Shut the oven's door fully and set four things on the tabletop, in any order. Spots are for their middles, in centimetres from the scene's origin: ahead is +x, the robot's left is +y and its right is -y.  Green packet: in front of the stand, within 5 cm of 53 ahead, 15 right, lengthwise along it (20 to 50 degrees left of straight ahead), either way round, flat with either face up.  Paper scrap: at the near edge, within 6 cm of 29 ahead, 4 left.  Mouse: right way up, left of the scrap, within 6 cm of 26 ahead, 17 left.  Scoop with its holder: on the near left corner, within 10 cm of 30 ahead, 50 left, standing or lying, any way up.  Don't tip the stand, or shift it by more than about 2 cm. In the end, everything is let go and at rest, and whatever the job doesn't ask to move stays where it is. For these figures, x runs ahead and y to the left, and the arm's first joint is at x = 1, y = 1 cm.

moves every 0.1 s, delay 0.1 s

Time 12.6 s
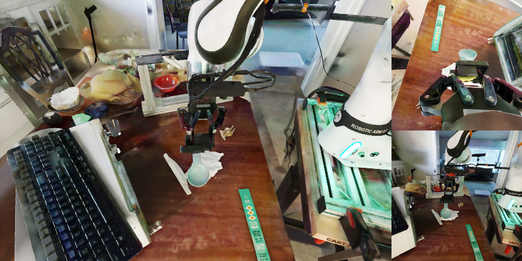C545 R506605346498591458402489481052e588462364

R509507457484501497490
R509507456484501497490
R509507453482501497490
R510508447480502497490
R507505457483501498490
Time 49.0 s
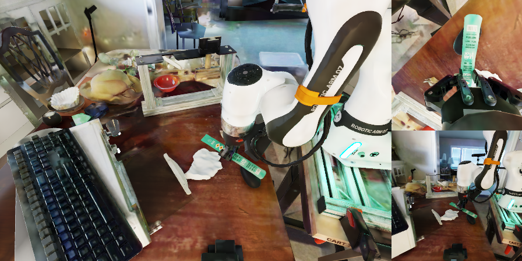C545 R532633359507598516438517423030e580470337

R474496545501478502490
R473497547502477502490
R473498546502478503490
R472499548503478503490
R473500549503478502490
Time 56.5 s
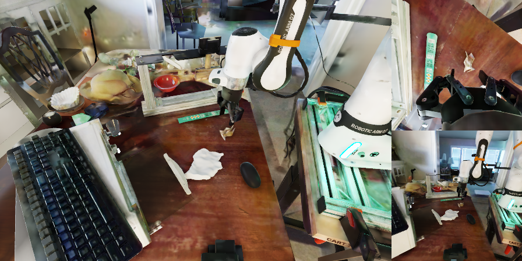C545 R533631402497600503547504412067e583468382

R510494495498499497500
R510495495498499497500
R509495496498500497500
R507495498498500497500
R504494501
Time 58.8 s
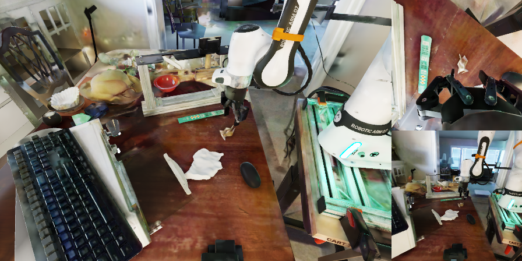C545 R538631400501600500548499412067e585468383

R496533500
R494532500
R493528501
R493525502501501502500
R493522501
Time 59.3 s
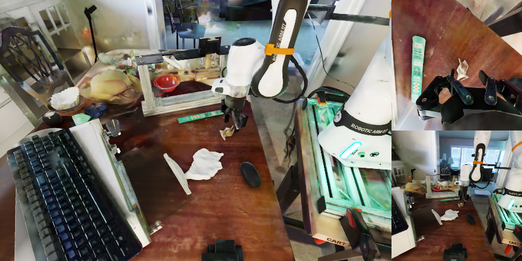C545 R538641400502600499548498412067e577474386

R494517500
R494515500
R494514500502501503500
R494514501502501503500
R495513500
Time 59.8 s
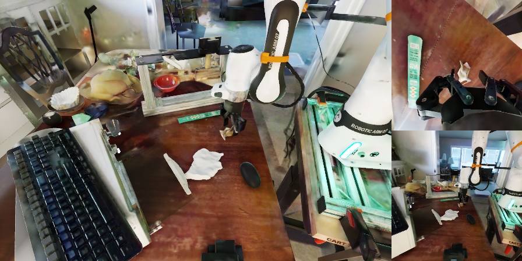C545 R538645400502600499548498412067e573478387

R495512499
R495511500
R495508500
R495506500
R495505500
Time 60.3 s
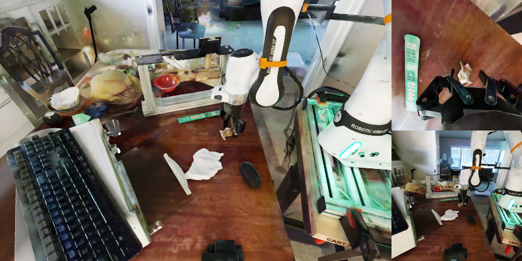C545 R538648400502600499548498412067e570480387

R495504500
R495504500501501502460
R497503499500500501460
R498503499500500501460
R499501500500500501460
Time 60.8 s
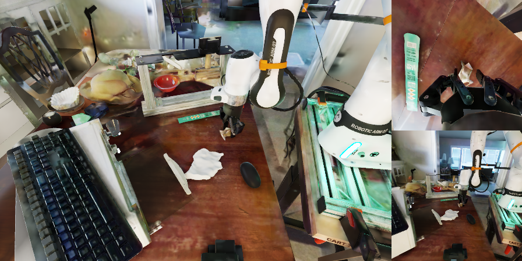C545 R537648400501600500547500412045e569481387

R500500501500500500460
R500500500500500500465
R501500500500500500471
R501500500500500500471
R501500500500500500471
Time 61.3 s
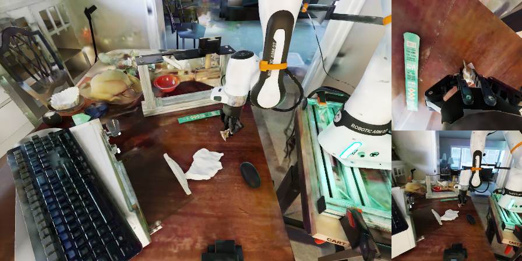C545 R537649400500600500547500412029e570481387

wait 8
R502480497
R503461494
R511456481
R519456470
R524464468
R529474462
R529481459
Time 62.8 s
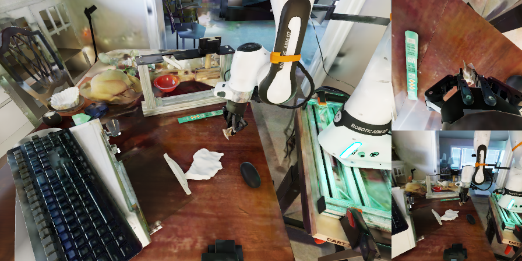C545 R539640393498600500548501412029e575474382

R529486458
R528492458
R525496461
R522499467
R515505478
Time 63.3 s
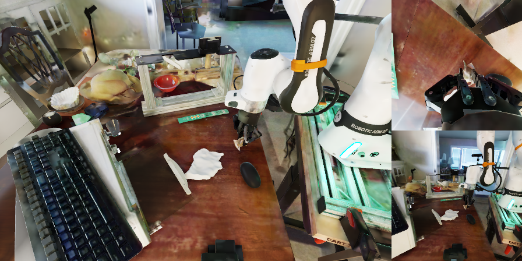C545 R548639377500600499549499413029e575471372

R510511489
R506515497
R504517501
R502514502
R499513502
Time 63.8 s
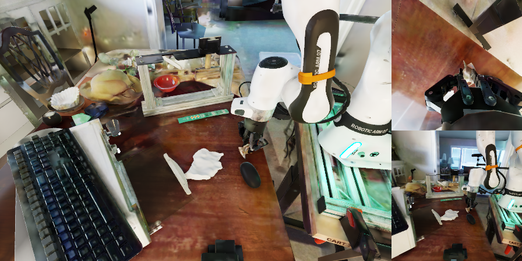C545 R552643372500600499548499412029e569475368

R497512502
R496511501
R497511501
R497510501
R497509501
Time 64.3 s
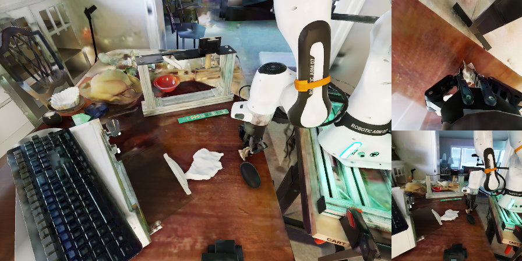C545 R552646372500600499548499412029e565479368

R497506502
R497504502
R497502502
R497501502
R497500502
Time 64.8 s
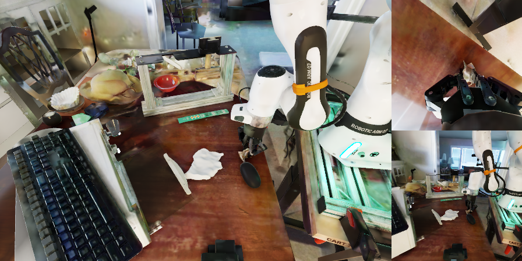C545 R552648371500600499548499412029e563480368

R497500502
R497500501
hold
R499500500500500499527
R500500499500499499527
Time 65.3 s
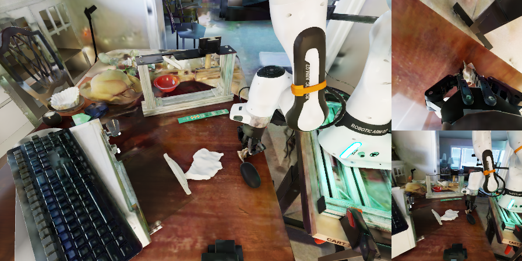C545 R551648372500600500547500412029e563481368

R501500499500499499527
R502500499500499499519
R502500500500499499511
R502500500
R502500501
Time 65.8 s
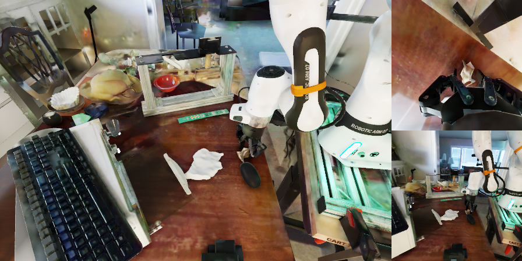C545 R551648372500600500547500412056e563481367

hold
hold
hold
hold
hold
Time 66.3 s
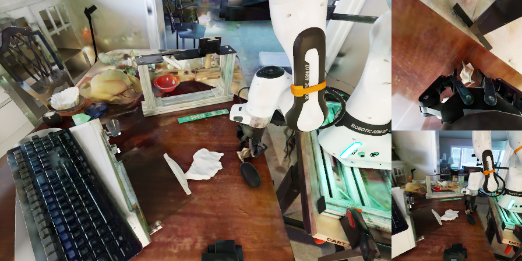C545 R551648372500600500547500412056e565479368

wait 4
R499476500
R499453500
R487444494495499502460
R479440487490498505460
R470454484486496507460
R465470487485497507460e542491568
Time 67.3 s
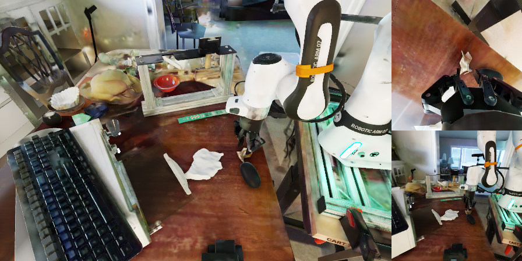C545 R545636368499600494550495413033e577471374

R464484486484497507467e525506568
R455494485484498509476e510520568
R446501484484498511486
R447507484484498512495
R446509486485498513500
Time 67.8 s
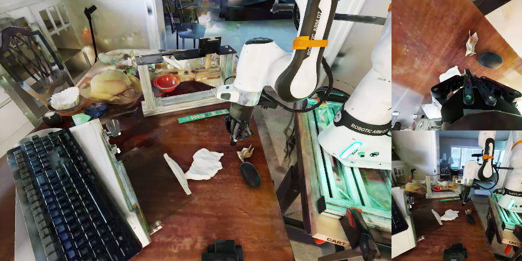C545 R533631368491598481553489416000e587470391

R444509489486499515500
R442508492486500517500
R442507496488501519500
R442506499488502520500
R442505501489502520500
